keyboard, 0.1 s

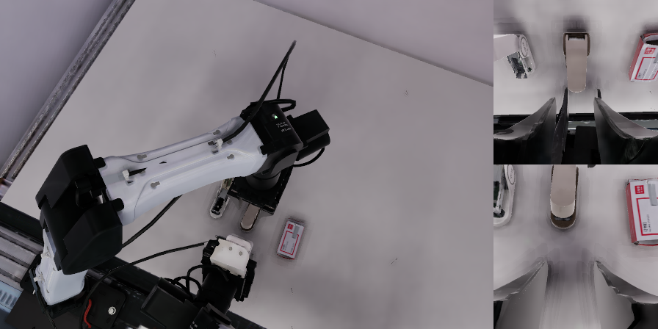R -11 732 57, 37 46 80, 92 -8 -38, 45. L 15 677 141, -2 100 -5, 91 0 -42, 33. Camera 759, 1 95 31, 100 -1 0

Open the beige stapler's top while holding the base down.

R> f1 w1 L> d2 f1 s2 x1
